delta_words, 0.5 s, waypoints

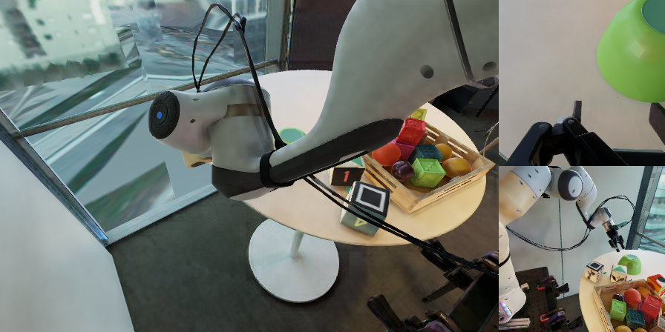R 8 443 484, 38 73 57, 83 1 -56, 69. Camera 509, 0 71 70, 100 -1 0

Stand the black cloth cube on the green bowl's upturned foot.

R right 90 up 30 near 60 tipnear 13 ccw 2 tipleft 7 open 19
